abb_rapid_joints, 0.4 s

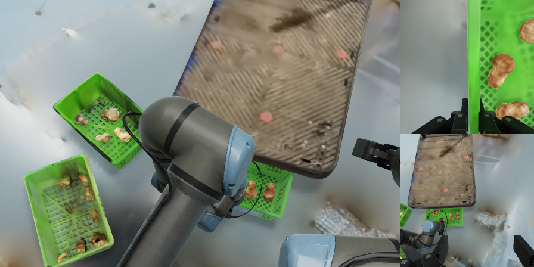R joints -73 -54 -110 -77 83 16, 379 -288 852, 51 1 -86, -1 -100 -1, 88. L joints -105 -158 -110 3 90 -106, 484 -28 94, 10 1 -99, 99 2 10, 13. Camera 2 -98 1484, 44 16 -88, 34 -94 0
T_ROB_R: MoveAbsJ [-73.2,-54.5,-110.0,-77.2,83.0,15.8], vmax, fine, tool0;
T_ROB_R: g_MoveTo 87.6;
T_ROB_L: MoveAbsJ [-104.7,-158.0,-109.8,3.2,90.2,-105.8], vmax, fine, tool0;
T_ROB_L: g_MoveTo 13.4;

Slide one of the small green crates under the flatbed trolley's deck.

T_ROB_L: MoveAbsJ [-102.6,-159.0,-99.2,-6.3,89.9,-103.7], vmax, fine, tool0;
T_ROB_L: g_MoveTo 0.0;
